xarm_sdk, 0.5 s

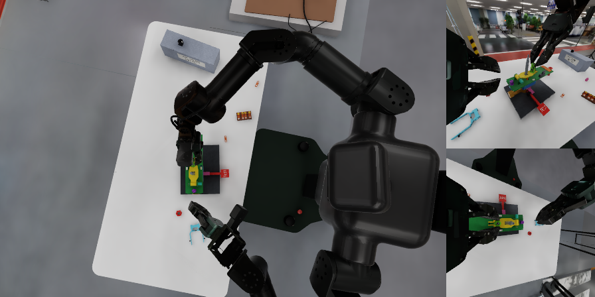R 490 29 163, -9 49 -87, 98 19 0, 19. L 449 183 168, 66 -39 -65, -63 18 -75, 17. Camera 368 57 1193, 2 -11 -99, -98 -22 1
right.set_servo_cartesian([490.3, 29.0, 163.1, 179.9, -30.0, 100.8])
right.set_gripper_position(169)
left.set_servo_cartesian([449.1, 183.2, 168.4, -130.7, -7.1, -114.3])
left.set_gripper_position(157)

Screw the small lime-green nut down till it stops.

right.set_servo_cartesian([487.0, 28.5, 163.0, 179.7, -30.0, 81.8])
right.set_gripper_position(0)
left.set_servo_cartesian([449.1, 183.3, 168.5, -130.7, -7.2, -114.3])
left.set_gripper_position(153)
